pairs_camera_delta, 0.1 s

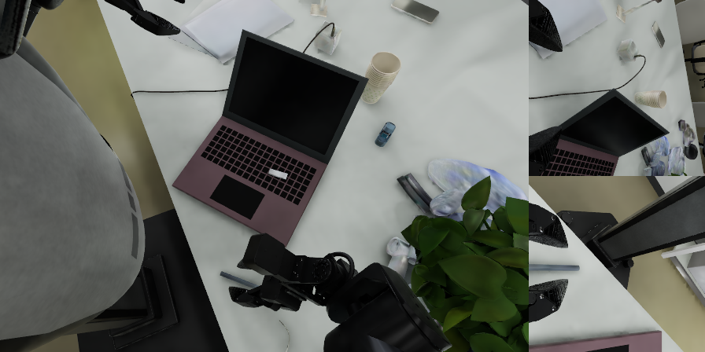R -55 207 610, -65 20 73, 31 -81 50, 41. L -181 -361 684, 81 24 54, 0 92 -40, 92. Camera 706, 0 -40 -92

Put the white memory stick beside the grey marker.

R: position x=+2 y=-5 z=-13 rotation rx=+0.1 ry=+0.1 rz=+0.0 grip=+1
